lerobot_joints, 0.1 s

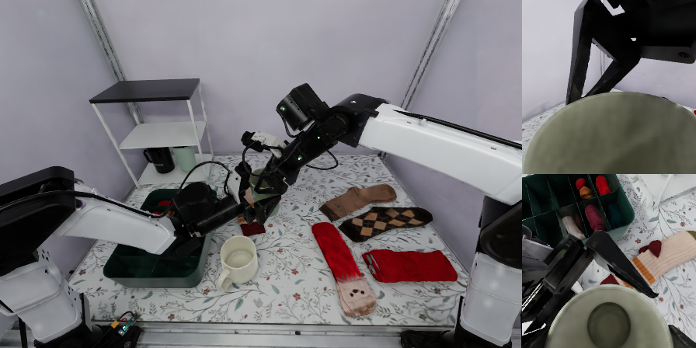R joints 49 111 114 -56 -15 -16, 288 6 250, 19 61 -77, 95 -33 -2, 84. L joints -52 102 42 64 3 0, 294 6 211, 57 -82 7, -82 -57 -1, 93. Camera -90 7 580, 77 2 -64, 2 -100 -1
{"right_j1.pos": 49.0, "right_j2.pos": 110.8, "right_j3.pos": 113.7, "right_j4.pos": -56.1, "right_j5.pos": -15.2, "right_j6.pos": -16.4, "right_grip.pos": 89, "left_j1.pos": -52.1, "left_j2.pos": 102.3, "left_j3.pos": 42.2, "left_j4.pos": 63.8, "left_j5.pos": 2.7, "left_j6.pos": 0.3, "left_grip.pos": 98}

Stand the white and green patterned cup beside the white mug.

{"right_j1.pos": 48.7, "right_j2.pos": 110.6, "right_j3.pos": 113.6, "right_j4.pos": -55.3, "right_j5.pos": -16.6, "right_j6.pos": -18.3, "right_grip.pos": 46, "left_j1.pos": -52.1, "left_j2.pos": 102.5, "left_j3.pos": 40.6, "left_j4.pos": 61.2, "left_j5.pos": 4.2, "left_j6.pos": -0.3, "left_grip.pos": 100}
